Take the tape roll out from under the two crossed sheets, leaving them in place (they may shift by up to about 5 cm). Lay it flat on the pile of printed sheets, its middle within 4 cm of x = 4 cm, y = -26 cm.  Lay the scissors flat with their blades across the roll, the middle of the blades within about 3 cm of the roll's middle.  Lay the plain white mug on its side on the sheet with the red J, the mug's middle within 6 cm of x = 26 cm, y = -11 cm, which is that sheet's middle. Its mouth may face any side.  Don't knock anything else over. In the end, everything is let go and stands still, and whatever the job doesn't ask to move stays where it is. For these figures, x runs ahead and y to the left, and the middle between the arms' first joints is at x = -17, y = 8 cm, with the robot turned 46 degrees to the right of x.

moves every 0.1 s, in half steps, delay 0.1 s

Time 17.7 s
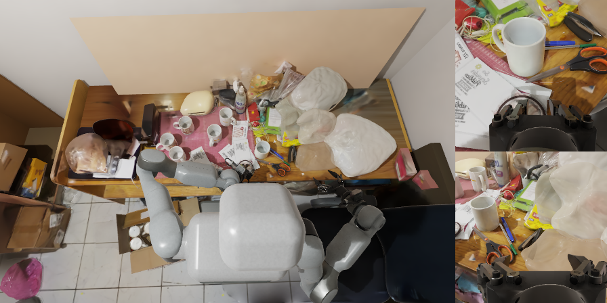C570 R610791322465559573590501543090e581771197 L528818339549572548571498430039e409730316

L501498523524506475514e460534461
L501496528524504475521
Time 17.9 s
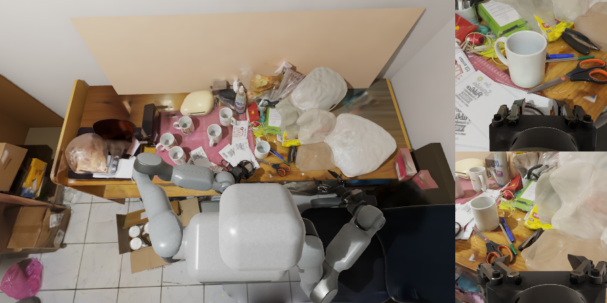C570 R610791322465559573590501543090e581771197 L529817341558562553569497428050e405732312

L501498531524504475514
L501498531524504475521
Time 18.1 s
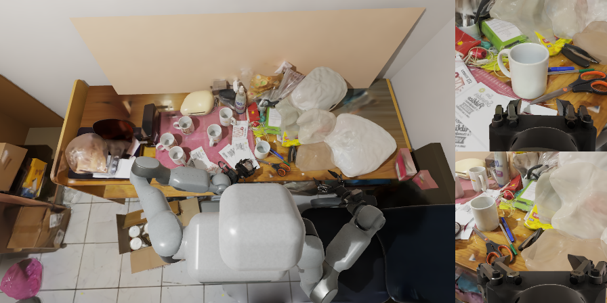C570 R610791322465559573590501543090e581771197 L530815345564550557568497426062e402735309

L498500530525504476515
L503508527516502485518e500534481
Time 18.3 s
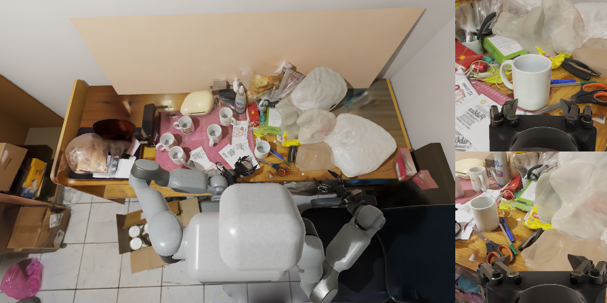C570 R610791322465559573590501543090e581771197 L531814348570538561566497425074e401737307

L505516523507500493512e506528487
L511506521506500494507
